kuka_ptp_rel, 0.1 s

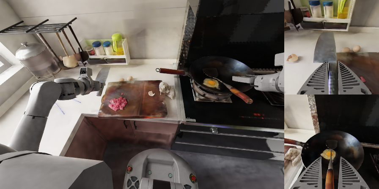R joints -84 -56 43 -137 87 -59 -21, 509 -349 257, 78 13 -61, 17 -99 0, 53. L joints 64 38 -22 -122 -63 64 25, 556 426 133, 73 8 -67, 12 -99 1, 29. Base. Head 9 50. Camera 46 33 663, 63 15 -76, 13 -99 -9

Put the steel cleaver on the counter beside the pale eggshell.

R: GRIP(55.2)
L: PTP_REL {A1 0.35, A2 1.99, A3 -0.24, A4 2.38, A5 1.30, A6 -1.46, A7 -3.44}
L: GRIP(0.0)
